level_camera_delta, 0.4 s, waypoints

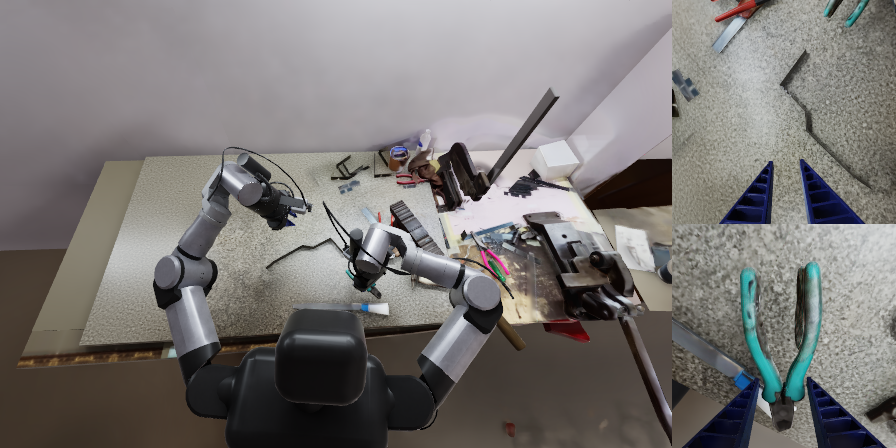R 120 981 310, -1 100 0, 74 1 67, 45. L -130 846 483, 43 90 12, -17 21 -96, 26. Camera 1046, 1 87 49, 100 -1 0

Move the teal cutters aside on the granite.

R536513525500472500455 L500501500500500500499
